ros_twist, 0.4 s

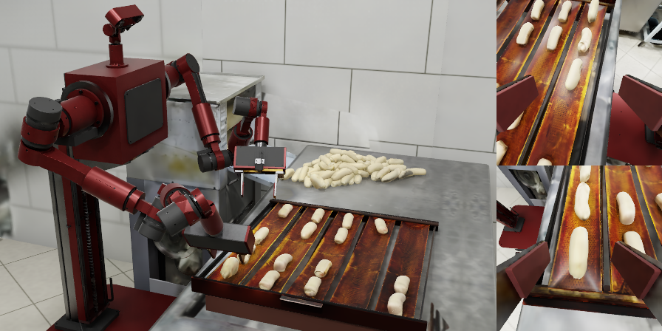R 528 -384 135, -4 63 -78, 100 7 0, 69. L 494 -51 169, 18 -66 -73, -97 -26 0, 92. Camera 1028 -1617 860, -32 88 -34, 94 34 0

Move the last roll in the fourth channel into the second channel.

right_twist: {linear: {x: -0.001, y: -0.002, z: 0.052}, angular: {x: 0.00, y: -0.01, z: 0.00}}
right_gripper: {position: 0.070}
left_twist: {linear: {x: 0.000, y: 0.000, z: 0.000}, angular: {x: 0.00, y: 0.00, z: 0.00}}
left_gripper: {position: 0.092}
